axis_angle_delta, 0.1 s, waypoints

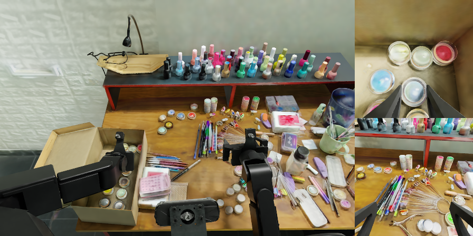R 446 -227 158, 95 1 -32, 1 -100 1, 99. L 494 189 33, 63 -10 -77, -14 -99 2, 33. Camera -42 19 855, 66 -4 -75, -9 -100 -2

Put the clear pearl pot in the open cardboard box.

right position: 0.0 0.0 0.0
left position: 0.0 -0.4 -0.6; rotation: 0.49 -0.11 -0.86 0.7; gripper: 0.0
